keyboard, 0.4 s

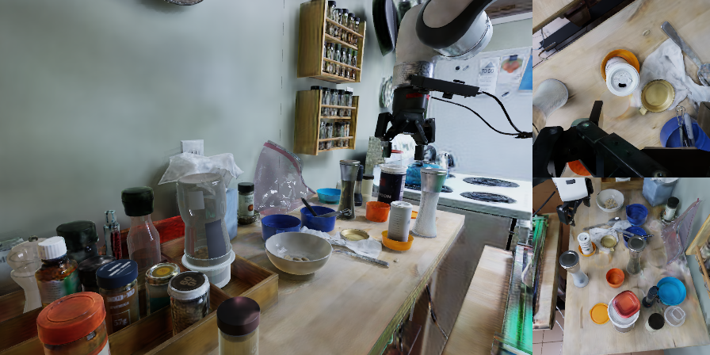R 332 89 666, -6 99 -11, -97 -9 -23, 87. Camera 314, 0 21 98, 100 -2 0

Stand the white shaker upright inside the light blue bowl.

> a5 f27 w3 i9 e21 l3
